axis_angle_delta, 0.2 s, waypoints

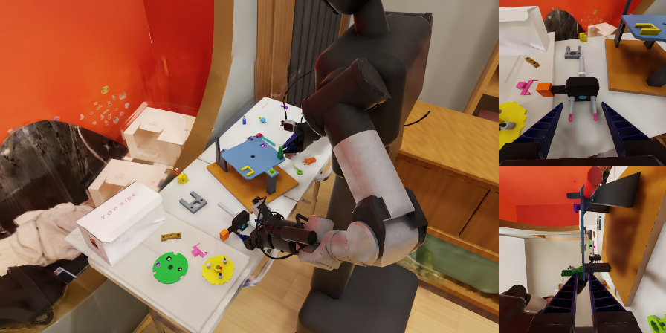R 241 -58 110, 35 94 0, 0 0 -100, 21. L 190 264 39, 85 -17 -50, -20 -98 0, 78. Camera -172 843 942, 38 -62 -68, -85 -53 0

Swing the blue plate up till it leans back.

right position: 0.1 0.4 -0.1; rotation: 0.30 0.95 -0.07 0.3; gripper: 2.1
left position: 0.0 0.0 0.0; rotation: -0.16 -0.22 -0.96 0.1; gripper: 7.8
